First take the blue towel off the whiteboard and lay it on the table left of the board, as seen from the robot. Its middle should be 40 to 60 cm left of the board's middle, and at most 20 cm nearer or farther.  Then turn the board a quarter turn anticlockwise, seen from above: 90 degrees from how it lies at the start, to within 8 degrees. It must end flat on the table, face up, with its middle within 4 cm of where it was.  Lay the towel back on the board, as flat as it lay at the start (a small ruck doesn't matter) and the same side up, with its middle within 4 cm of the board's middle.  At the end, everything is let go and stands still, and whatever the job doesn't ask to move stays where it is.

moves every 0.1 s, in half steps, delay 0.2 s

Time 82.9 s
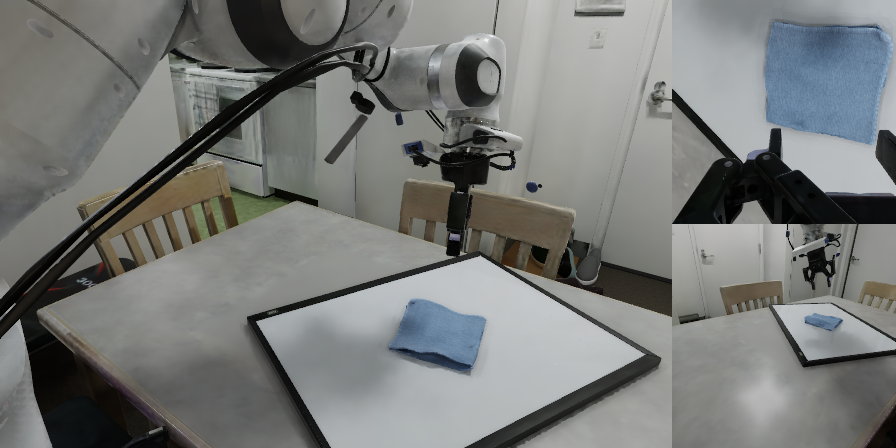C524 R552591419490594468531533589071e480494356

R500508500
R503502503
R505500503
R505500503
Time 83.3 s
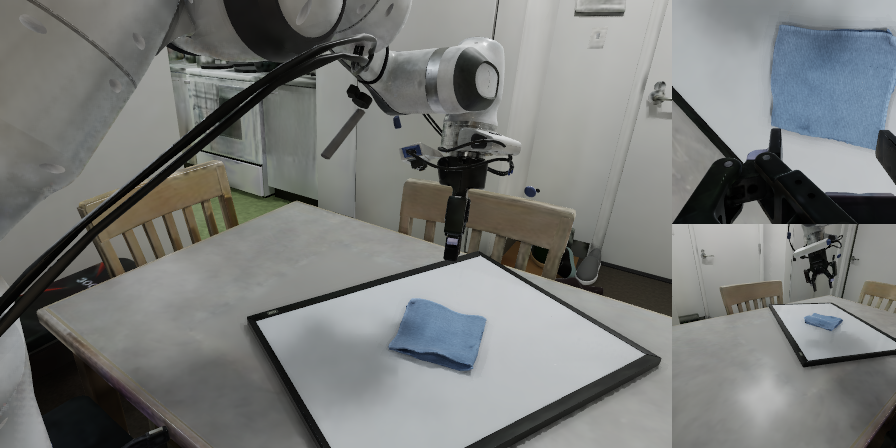C524 R551592418489594468531534589071e480493355

R505500503
R505500503
R505500503
R505500503
R503500503
R503502503
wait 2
R500504500
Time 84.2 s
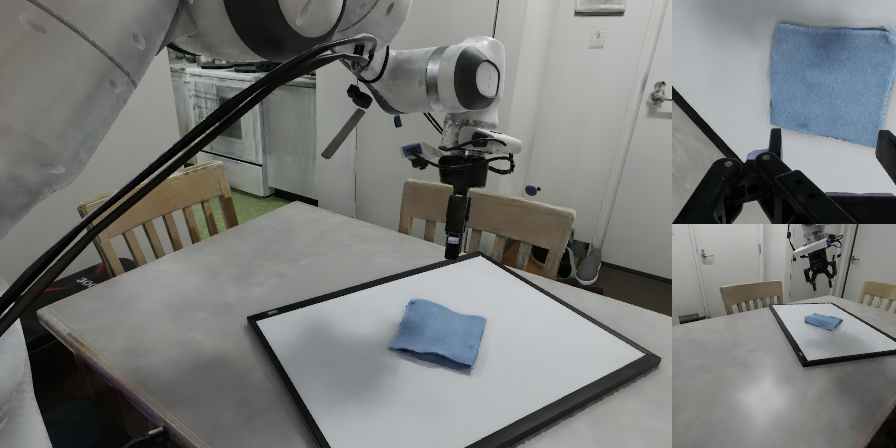C524 R551592418490594468531534589071e480493355

hold
hold
hold
hold
hold
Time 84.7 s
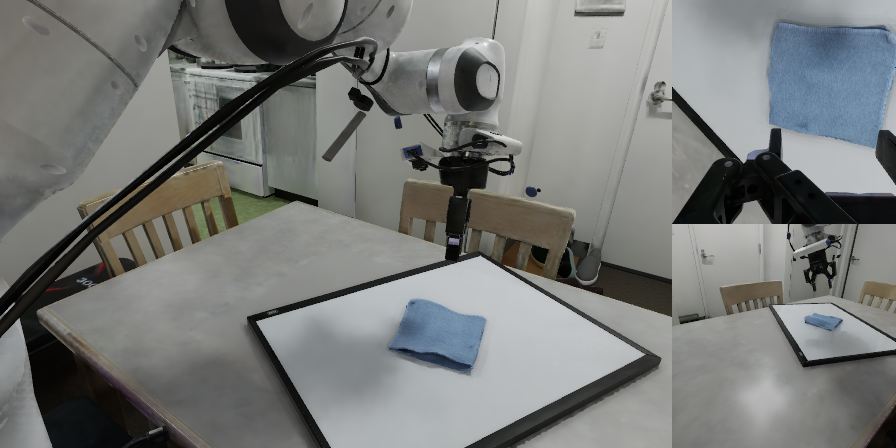C524 R552592418490594468531534589071e480494356

hold
hold
hold
hold
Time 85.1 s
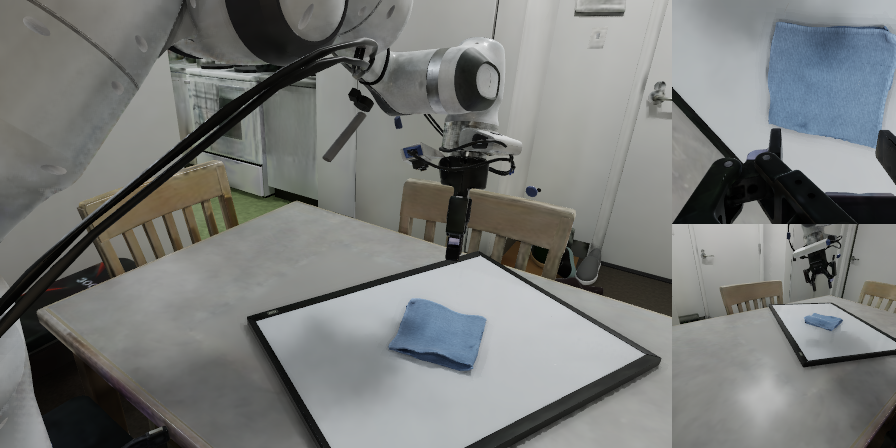C524 R552592418490594468531534589071e480494356

hold
hold
hold
hold
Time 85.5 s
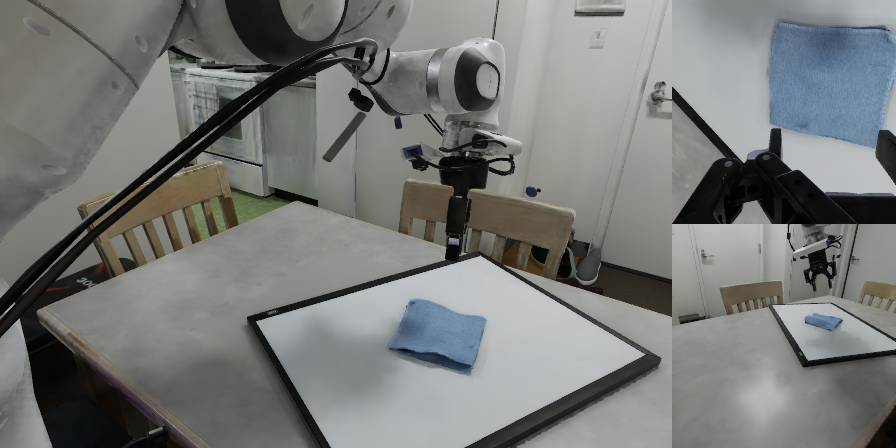C524 R551592418489594468531534589071e480494356

hold
hold
hold
hold
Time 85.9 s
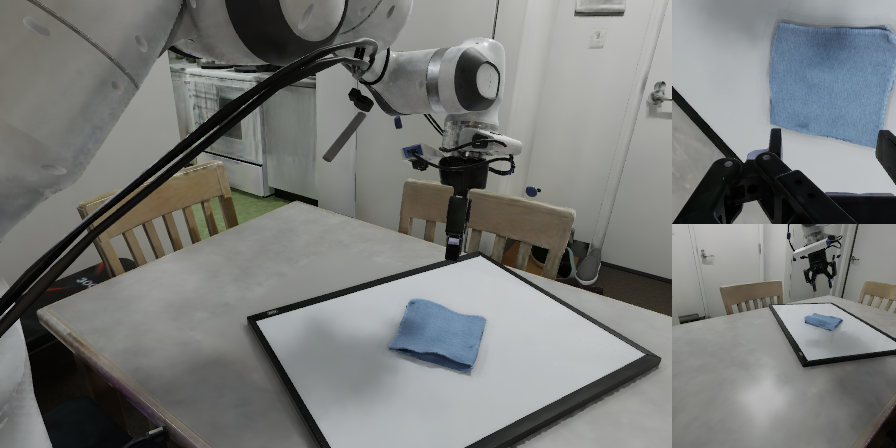C524 R551592418489594468531534589071e480494356

done
